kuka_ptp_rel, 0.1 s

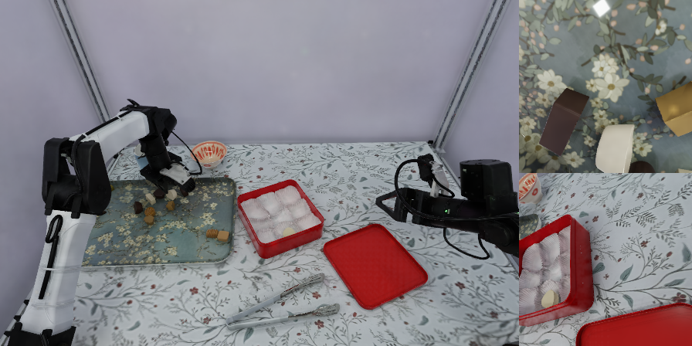R joints 13 65 34 -3 -21 21, 315 -259 160, 67 53 -52, 29 -83 -48, 92. L joints -9 143 130 -74 1 112, 491 316 48, 7 -3 -100, -85 53 -7, 36. Camera -160 14 667, 75 4 -66, 3 -100 -3

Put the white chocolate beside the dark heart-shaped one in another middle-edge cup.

L: PTP_REL {A1 0.00, A2 0.14, A3 0.08, A4 -0.06, A5 -0.05, A6 -0.01}
L: GRIP(31.2)
